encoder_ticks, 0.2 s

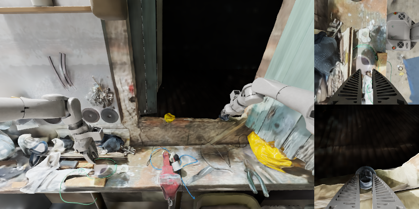R joints 24 -47 -72 -49 90 -48 -15, 801 -452 192, 61 -10 -78, -17 -99 0, 35. L joints -50 68 123 -95 -19 24 -61, 516 368 113, 2 -7 -100, -100 -4 -2, 30. Base. Camera 58 24 700, 88 0 -48, 0 -100 -1
2318,1516,1229,1492,3070,1505,1874,35,1475,2817,3450,966,1837,2319,1358,30,0,0,2048

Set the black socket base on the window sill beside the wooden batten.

2315,1523,1226,1504,3065,1514,1883,29,1505,2819,3462,1000,1853,2268,1376,30,0,0,2048
